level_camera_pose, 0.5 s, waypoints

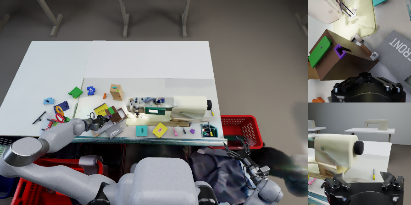R 432 982 225, -34 29 90, 94 1 35, 88. L -350 1134 414, 39 81 44, -9 51 -85, 0. Camera 1171, -2 90 44, 100 2 0
R608746306466529590594501535088 L412783353539581544491551415000

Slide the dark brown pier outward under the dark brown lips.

L415783355539581544491551414000
